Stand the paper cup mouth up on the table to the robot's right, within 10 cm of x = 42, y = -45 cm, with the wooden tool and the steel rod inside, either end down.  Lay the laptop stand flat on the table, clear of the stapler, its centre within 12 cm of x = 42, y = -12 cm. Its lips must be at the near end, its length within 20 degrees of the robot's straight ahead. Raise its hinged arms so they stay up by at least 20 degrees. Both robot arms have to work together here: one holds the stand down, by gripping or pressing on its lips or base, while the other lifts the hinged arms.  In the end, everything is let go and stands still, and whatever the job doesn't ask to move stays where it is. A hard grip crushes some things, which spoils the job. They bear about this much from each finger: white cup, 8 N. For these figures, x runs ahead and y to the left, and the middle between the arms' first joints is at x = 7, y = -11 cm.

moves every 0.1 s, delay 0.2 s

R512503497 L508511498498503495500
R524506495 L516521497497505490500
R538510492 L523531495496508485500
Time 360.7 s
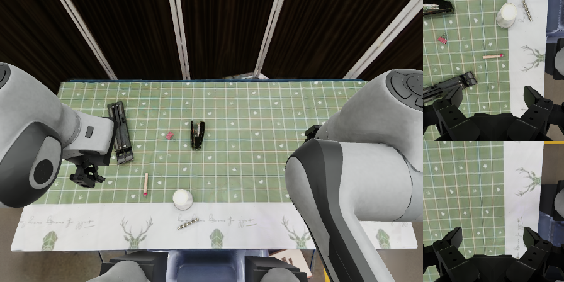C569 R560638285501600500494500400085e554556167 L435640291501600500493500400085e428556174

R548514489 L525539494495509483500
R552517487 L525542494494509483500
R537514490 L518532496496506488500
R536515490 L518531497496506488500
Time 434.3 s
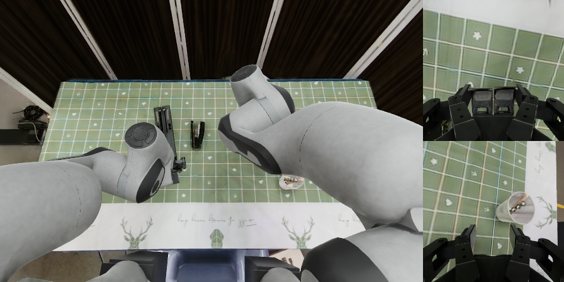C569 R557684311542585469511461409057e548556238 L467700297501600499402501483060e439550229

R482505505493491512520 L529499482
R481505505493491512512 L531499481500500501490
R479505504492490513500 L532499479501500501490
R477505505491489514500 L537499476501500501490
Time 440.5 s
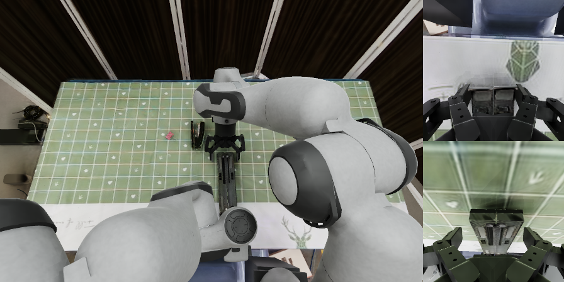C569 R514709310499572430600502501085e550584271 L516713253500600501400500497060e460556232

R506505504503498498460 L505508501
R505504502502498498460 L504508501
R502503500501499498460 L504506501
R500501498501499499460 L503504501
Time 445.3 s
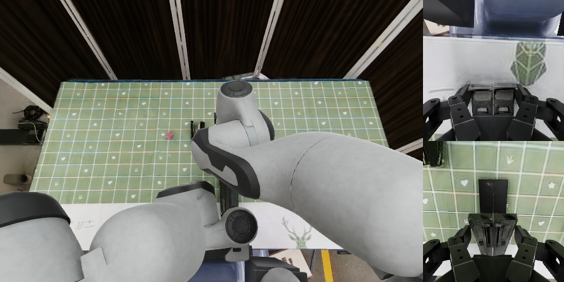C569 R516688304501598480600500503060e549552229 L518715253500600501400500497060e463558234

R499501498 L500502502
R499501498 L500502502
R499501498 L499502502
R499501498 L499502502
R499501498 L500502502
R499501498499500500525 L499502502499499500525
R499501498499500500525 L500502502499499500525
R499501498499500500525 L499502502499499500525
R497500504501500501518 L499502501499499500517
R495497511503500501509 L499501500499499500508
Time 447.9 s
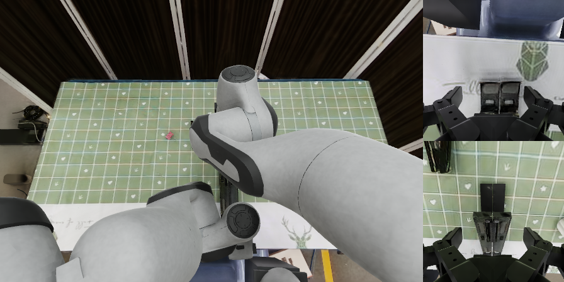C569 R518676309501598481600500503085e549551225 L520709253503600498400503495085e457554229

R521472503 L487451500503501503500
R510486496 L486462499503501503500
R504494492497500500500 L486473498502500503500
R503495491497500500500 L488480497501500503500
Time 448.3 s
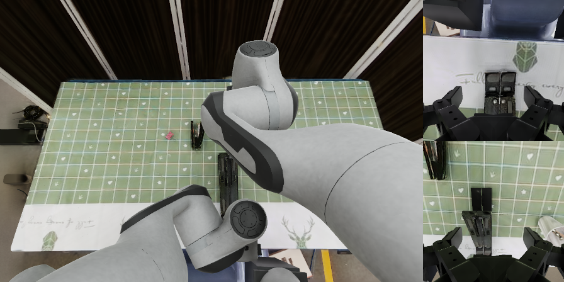C569 R525667313501598482600500503085e550550221 L521695254503600499400503496085e449550218

R503495492497500500500 L489484496
R503495494 L491485496
R502495496 L492485495
R502495499 L492485495
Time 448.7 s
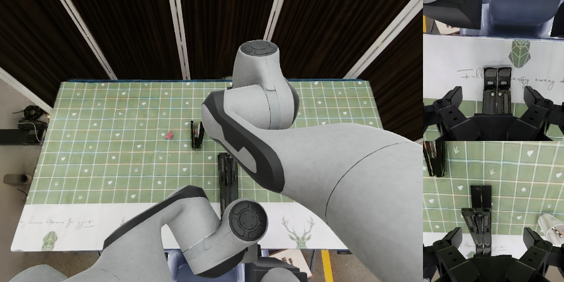C569 R525667312501598479600500503085e550550221 L520691254502600500400502496085e445549213

R502497500 L493486495
R502498501 L493489495
L494492494
L494494494
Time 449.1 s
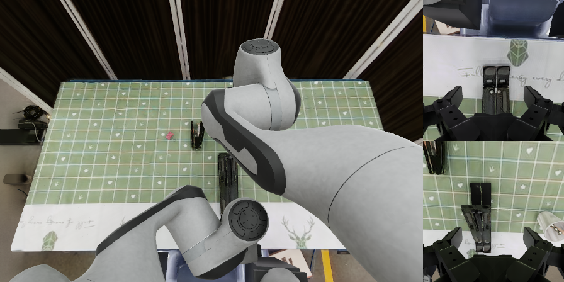C569 R525665311501598479600500503085e550549220 L519689255502600500400502496085e444548211

L494494494
L493495494
L495495496
L496495498
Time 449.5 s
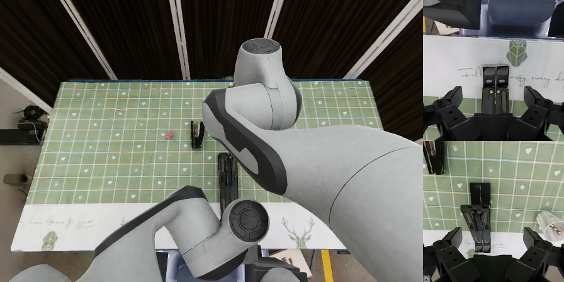C569 R526665311501598479600500503085e550549220 L519688254501600500400501496085e443548210

L497497500
L498499501
hold
hold
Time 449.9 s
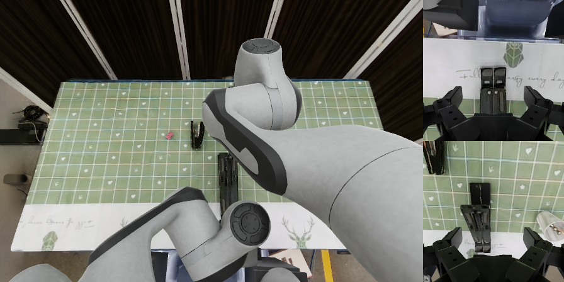C569 R526665311501598479600500503085e550549220 L518687253500600501400500497085e441548208

hold
L501501499
L501501499
L501501500
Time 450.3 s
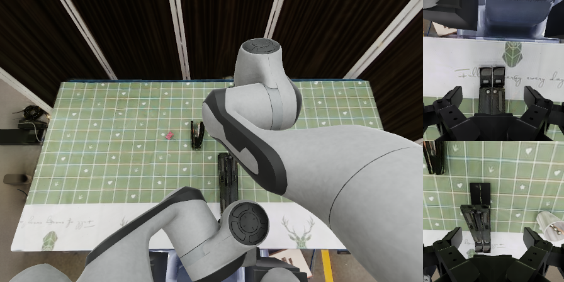C569 R526665311501598479600500503085e550549220 L517687253500600500400500496085e441548208

L501501500
hold
hold
hold
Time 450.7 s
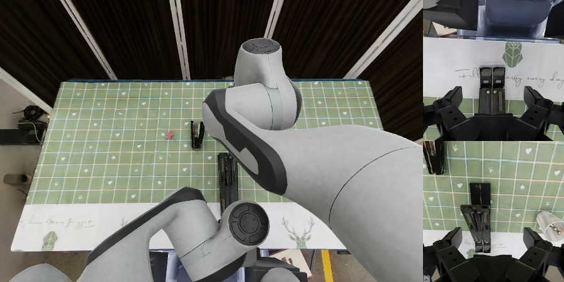C569 R526665311501598479600500503085e550549220 L517687253500600500400500496085e441548208

hold
hold
hold
hold
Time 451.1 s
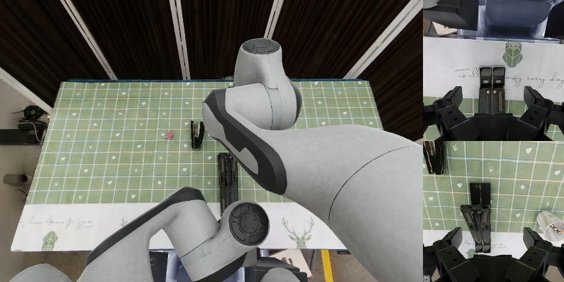C569 R526665311501598479600500503085e550549220 L517687253500600500400500496085e441548208

hold
hold
hold
hold
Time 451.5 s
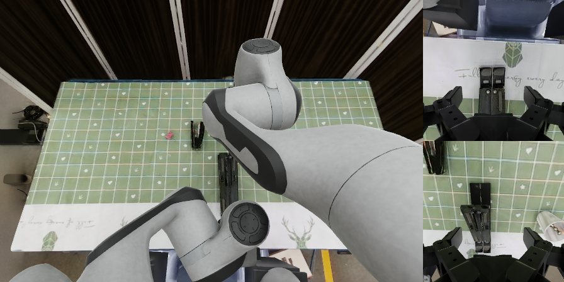C569 R526665311501598479600500503085e550549220 L517687253500600500400500496085e441548208

done
